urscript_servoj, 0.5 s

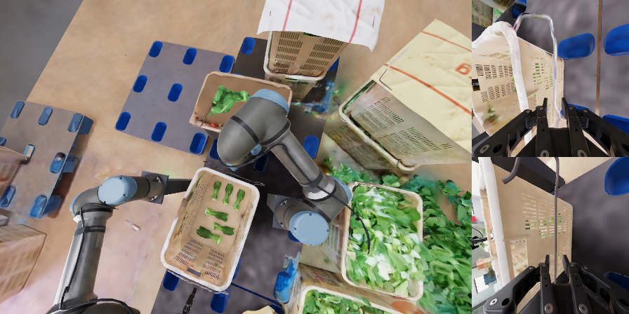R joints -35 -153 -114 -25 130 -32, 201 -25 276, -68 14 -72, 70 -15 -69, 32. L joints 121 -158 -62 -75 110 -52, -605 76 340, 50 -10 -86, -84 18 -51, 33. Camera 130 -143 1295, 15 11 -98, 17 -98 -8
servoj([-0.6047, -2.6788, -1.9924, -0.4371, 2.2629, -0.5567]) # right
rq_move(161) # right
servoj([2.1093, -2.7648, -1.0812, -1.3112, 1.9112, -0.9156]) # left
rq_move(160) # left

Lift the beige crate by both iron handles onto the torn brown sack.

servoj([-0.5782, -2.7597, -1.9715, -0.3822, 2.3050, -0.5400]) # right
rq_move(163) # right
servoj([2.1049, -2.7982, -1.0614, -1.3259, 1.9328, -0.9310]) # left
rq_move(161) # left
